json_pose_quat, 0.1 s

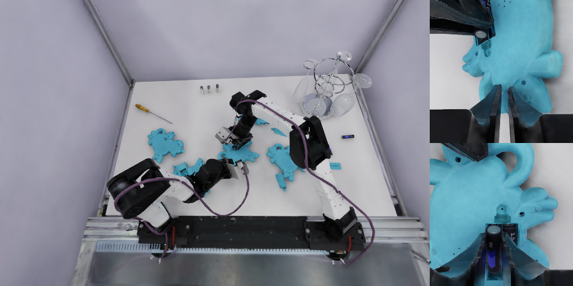R 326 35 47, -37 43 -82, 76 65 -1, 13. L 263 78 45, 72 -54 -44, -67 -37 -65, 7. Camera -152 50 934, 48 8 -87, 4 -100 -6
{"right": {"position": [0.326, 0.035, 0.047], "rotation": [0.271, -0.398, -0.868, -0.121], "gripper": 0.013}, "left": {"position": [0.263, 0.078, 0.045], "rotation": [0.042, -0.635, 0.561, -0.529], "gripper": 0.007}}

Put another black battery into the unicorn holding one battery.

{"right": {"position": [0.334, 0.026, 0.045], "rotation": [0.242, -0.399, -0.878, -0.106], "gripper": 0.000}, "left": {"position": [0.251, 0.090, 0.021], "rotation": [0.045, -0.653, 0.585, -0.478]}}
